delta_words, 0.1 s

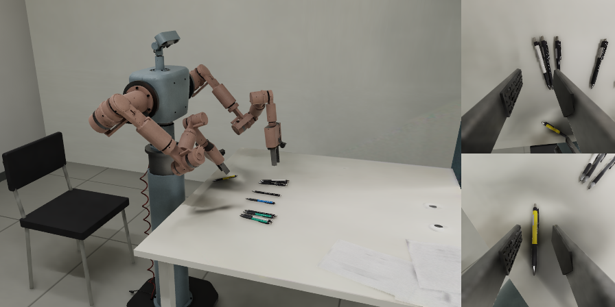R -31 796 1945, 50 81 29, 50 0 -87, 41. L 221 752 1944, 11 99 -12, -35 -8 -93, 42. Camera 852, 0 34 94, 100 0 0

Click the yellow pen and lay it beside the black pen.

R left 1 down 4 away 1 tipaway 0 open 1 L right 2 down 1 away 3 tipaway 0 close 1
